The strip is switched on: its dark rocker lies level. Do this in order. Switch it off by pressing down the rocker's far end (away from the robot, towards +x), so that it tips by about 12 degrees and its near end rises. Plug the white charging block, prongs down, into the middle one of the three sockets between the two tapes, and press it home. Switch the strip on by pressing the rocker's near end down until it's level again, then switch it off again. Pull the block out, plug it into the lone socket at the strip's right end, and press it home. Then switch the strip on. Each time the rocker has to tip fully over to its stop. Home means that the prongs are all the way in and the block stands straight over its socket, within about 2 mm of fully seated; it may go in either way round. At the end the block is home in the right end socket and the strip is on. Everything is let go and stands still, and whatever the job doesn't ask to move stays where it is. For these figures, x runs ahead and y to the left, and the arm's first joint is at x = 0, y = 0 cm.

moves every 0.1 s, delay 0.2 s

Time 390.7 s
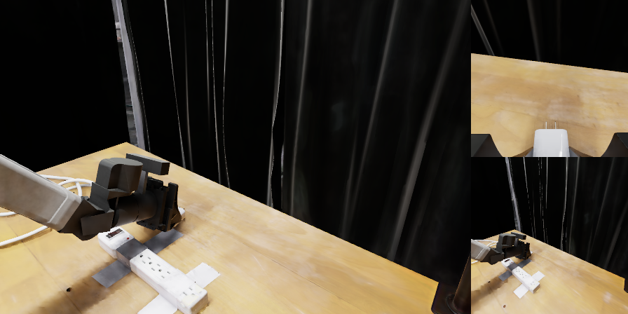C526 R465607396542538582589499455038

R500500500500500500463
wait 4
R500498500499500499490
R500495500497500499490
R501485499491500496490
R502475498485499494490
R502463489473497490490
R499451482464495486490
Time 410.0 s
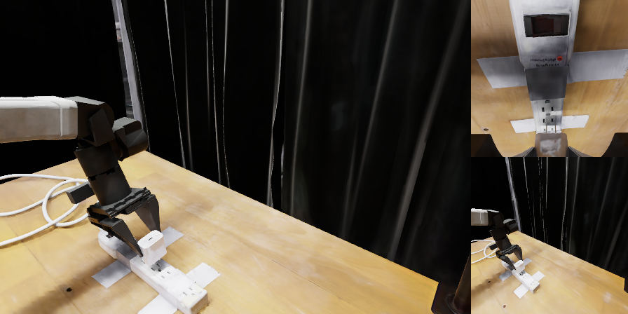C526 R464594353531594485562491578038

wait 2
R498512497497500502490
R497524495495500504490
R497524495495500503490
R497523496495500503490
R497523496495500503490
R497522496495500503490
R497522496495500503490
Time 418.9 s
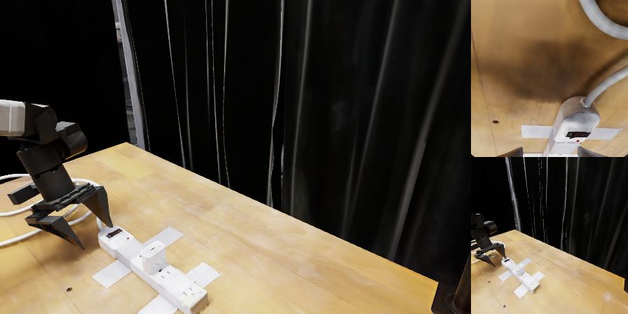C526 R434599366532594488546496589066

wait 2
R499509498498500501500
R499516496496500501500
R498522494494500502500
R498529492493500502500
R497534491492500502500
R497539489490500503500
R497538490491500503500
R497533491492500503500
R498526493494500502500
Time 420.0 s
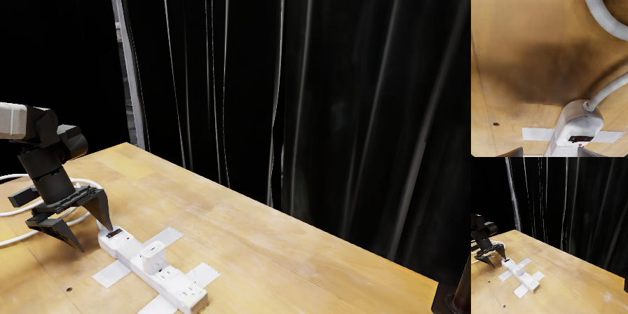C526 R434601365531594486546497589066

R497526493494500502500
R497526493494500502500
R497526493494500502500
R497525493494500502500
R497524494495500503500
R497523494496500505500
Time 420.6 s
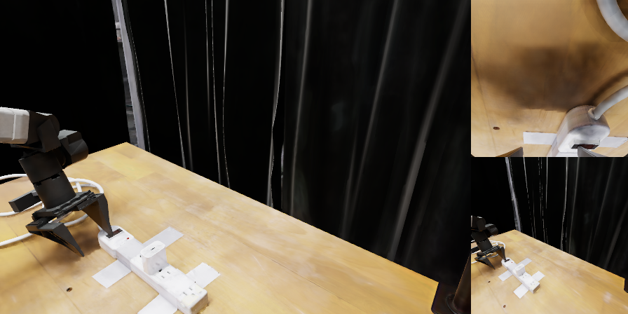C526 R434602365533593485546499589066

R497523494496501506500
R497523494496501506500
R498516496498501505500
R498509497499500505500
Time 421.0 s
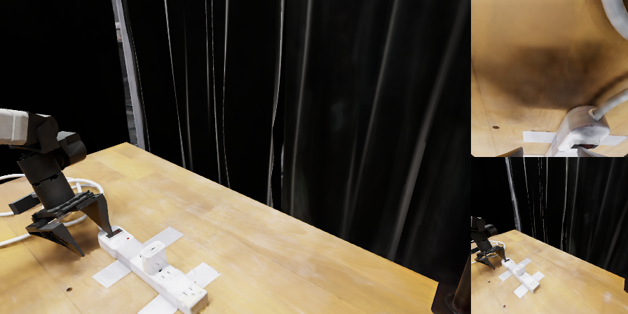C526 R434602365535592484545498589066

R500496501502500504500
R502483506504500503500
R506482510505500503500
R509481514506500503500
R509486511504500502500
R506495503
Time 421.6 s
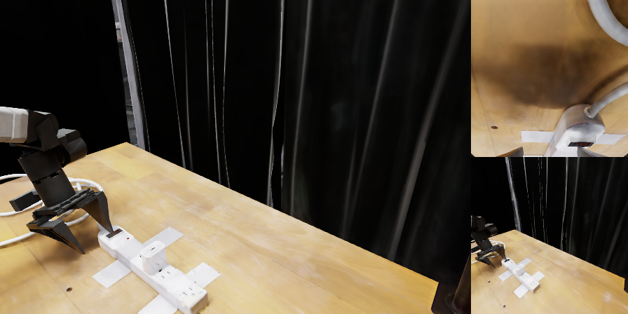C526 R434601367534593487546496589066

R502500497498499503500
R501499496497499504500
R501496497498499503500
R501494498499499503500
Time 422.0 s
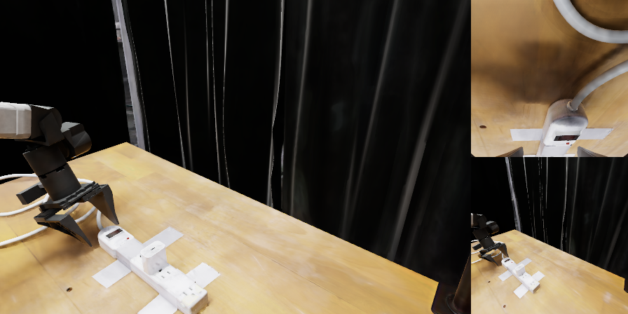C526 R436600369535593489547493588066

R502493498
R502493498
R502492499
R501493500
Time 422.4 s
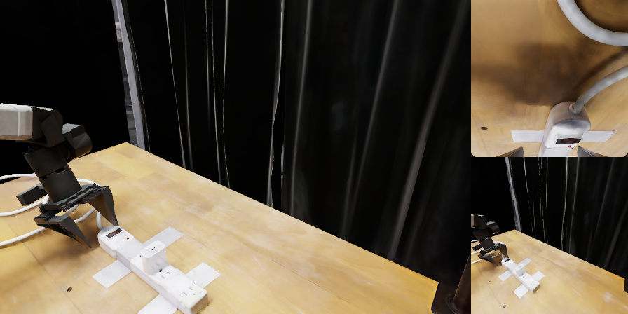C526 R436601369534593488547494588066

R500495501
R499497500
R499497501
R500497501
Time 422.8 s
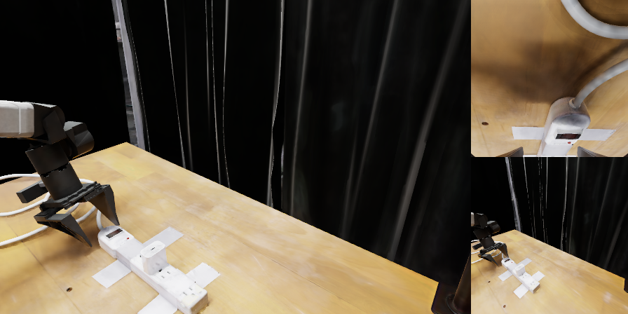C526 R436600369532594488546495589066

R500497501
R500497501
R500497501
R500497501
R500497501
R500497501
R500497501
R500497501
R500498501
R500498501
R500498501
R500498501
R500498501
R500504499499500500500
R500510498498500501500
R499516496496500501500
R498523494494500502500
R496531491492500503500
R493539487491500505500
R493538487491500505500
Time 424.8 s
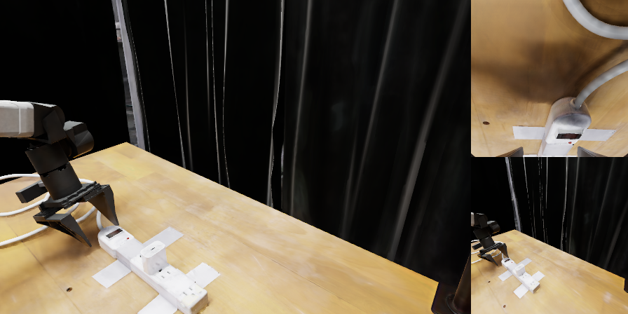C526 R436600369532594488546496589066

R494533488492500504500
R495529489492500504500
R495528489493500503500
R495528489493500503500
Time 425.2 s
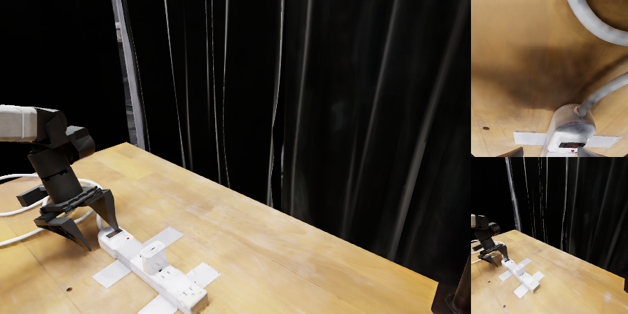C526 R436602368531594486546498589066

R495527490493500503500
R495527489493500503500
R495526489493500503500
R496524490494501504500
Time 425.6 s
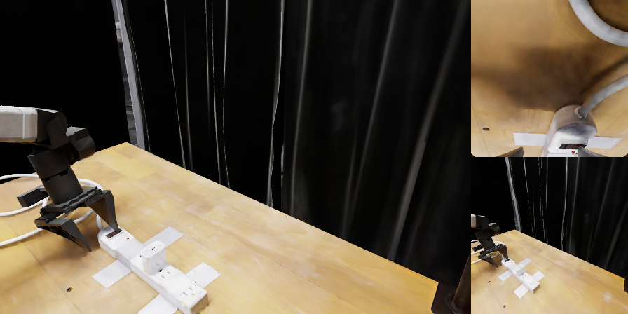C526 R436603368531594486546498589066

R496524489494501504500
R496524490494501504500
R497519491496501504500
R497515493497501503500
R500501495500502502500
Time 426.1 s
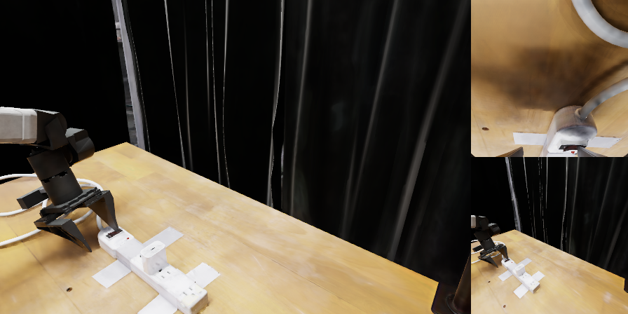C526 R436603368532593485546498589066

R503488496503502500500
R518479492505507499500
R533470489507512497500
R551469482508516497500
R565469475508519496500
R557480475505515497500
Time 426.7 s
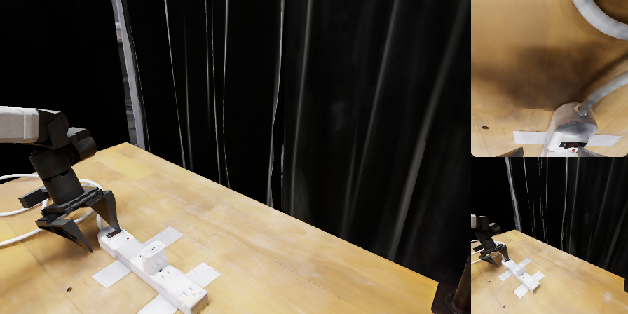C526 R439601367531594485549497587066

R542493477500509499500
R526502482497503501500
R519504487497500502500
R515499492
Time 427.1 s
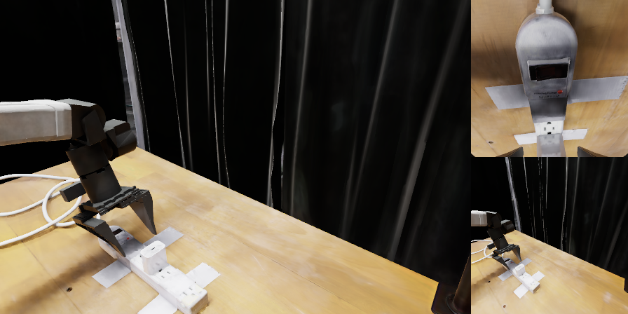C526 R458597357530594484563493577066

R514494496500499500500
R515490497
R514491498
R510491498
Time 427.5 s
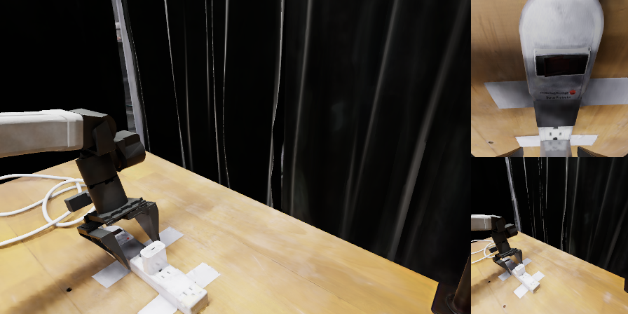C526 R460600355528594480563498578066

R509491500
R508491500
R508491500
R509492498
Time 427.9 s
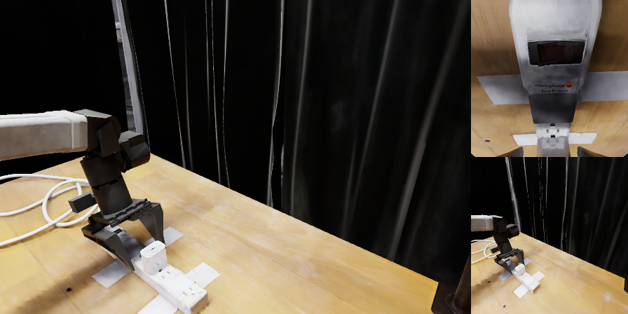C526 R462601354528594480563498578066

R510492498
R509493497
R508492498
R507493500
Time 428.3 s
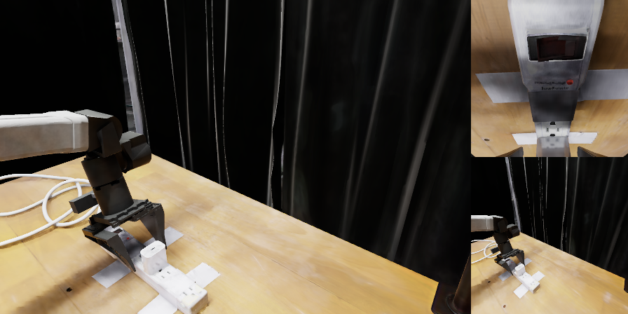C526 R463601353527594480562498578066

R506492501
R506492501502500498500
R506492501502500498500
R506492501502500498500
R505493501502500498500
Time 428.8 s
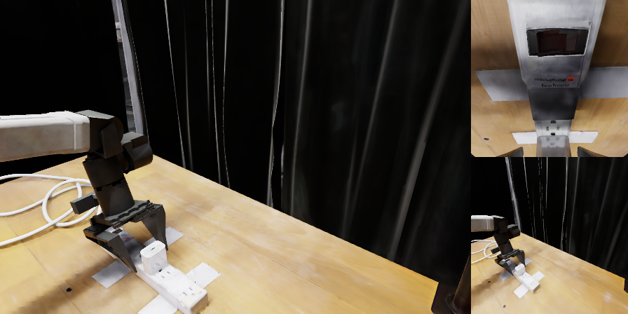C526 R463601353527594480562499578066

R504493502503500498500
R503493503503500498500
R502492503502500498500
R502489504503500498500
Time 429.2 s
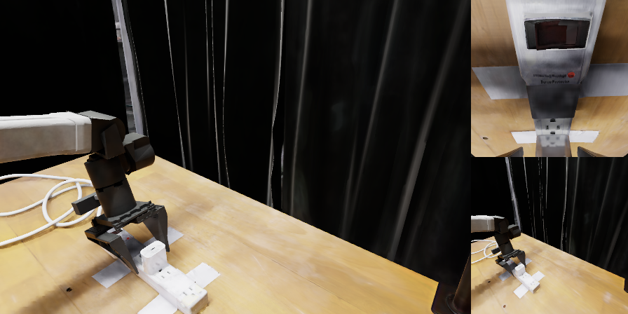C526 R464601352527594479563499578066

R502489504503500498500
R502489504503500498500
R501490503
R501494501
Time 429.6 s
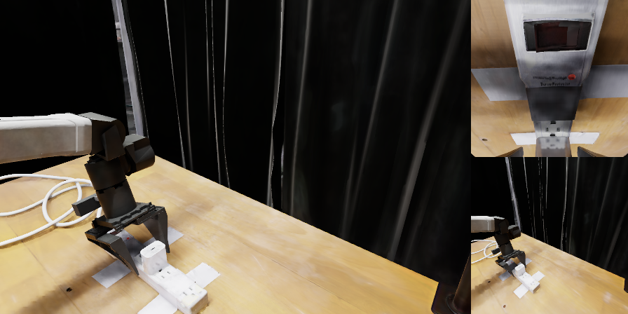C526 R464601352528594480562498578066

hold
R499503499
R499504498
R499504498
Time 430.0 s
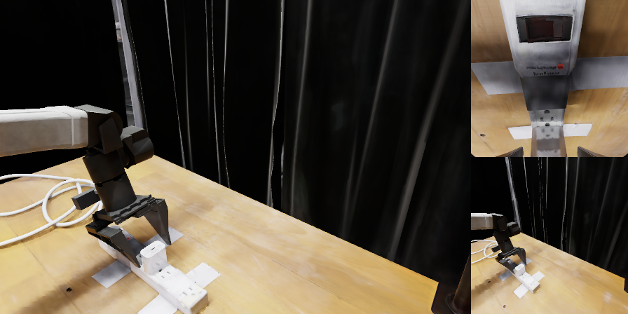C526 R465598353529594482562495578066

R499504498
R499503499
R499503499
R499502500
R499502500
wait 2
R500501500499500500460
R500502500499500500460
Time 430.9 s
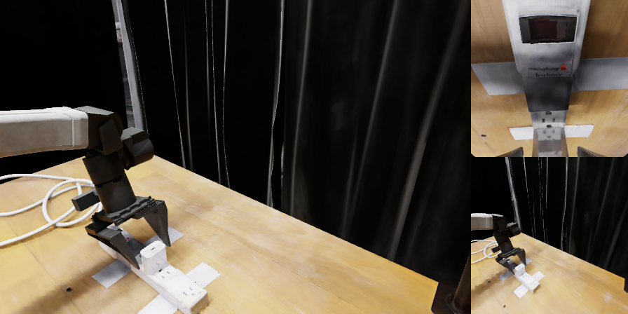C526 R465599353529594482562496578066

R500501500499500500460
R500501500500500500462
R500501500500500500462
R500501501500500500462
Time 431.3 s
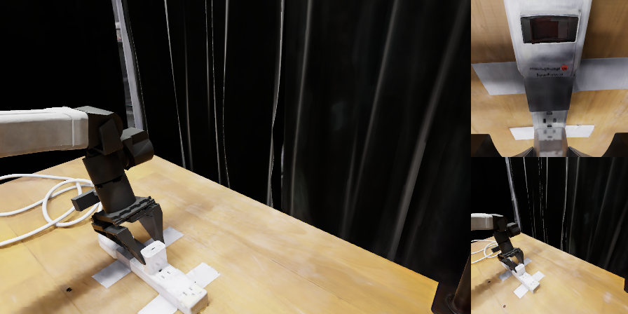C526 R465599353529594482562496578039

hold
hold
hold
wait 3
R502493501500500498490
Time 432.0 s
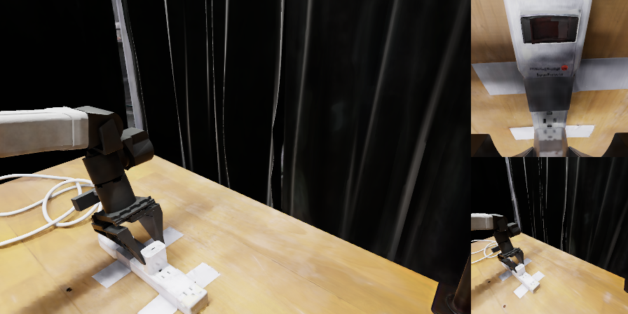C526 R465599353528594482562496578039

R504486501501500496490
R506476501502500494490
R508466500502501492490
R510456500503501490490
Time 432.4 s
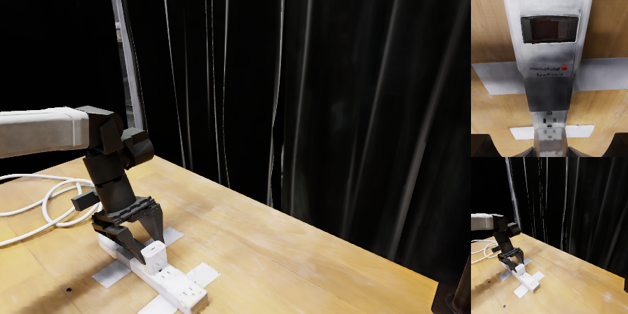C526 R465599353528594481562497578039

R512446500504501487490
R513442500504501486490
R513438499504501485490
R514438499504502485490
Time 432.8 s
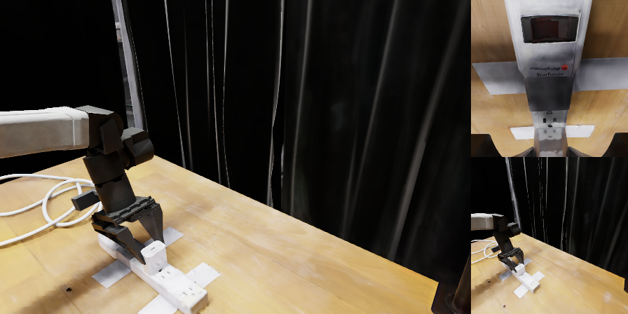C526 R465598353528594481563497578039

R514438499504502485490
R514438499505502485490
R514442499504501485490
R515444499504501485490
R514445499504501485490
R515445499504502486490
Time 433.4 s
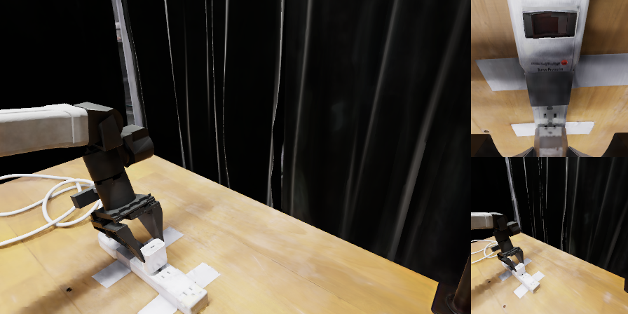C526 R465597353528594481563497578039

R515446499504502486490
R514453501505501487490
R502490498
R493537498495499508490
R490567500491499515490
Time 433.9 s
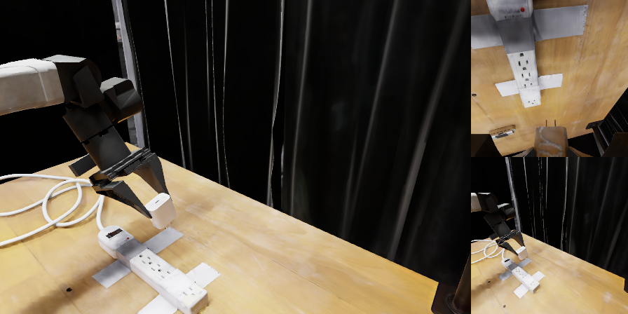C526 R470569354549587490561475575039

R490566500491498515490
R491554502494499513490
R492537501497499510490
R495520502500499506490
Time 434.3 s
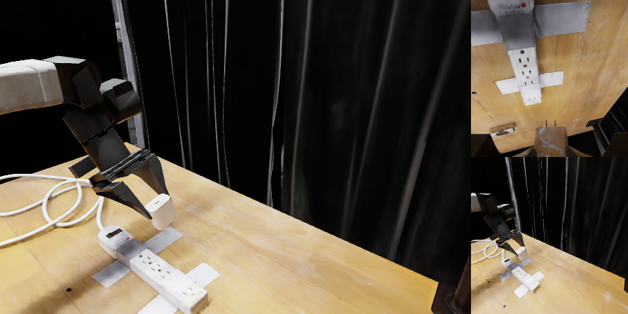C526 R470575353547587486561480576039

R498507501501500503490
R501500502
R502497502
R503496502
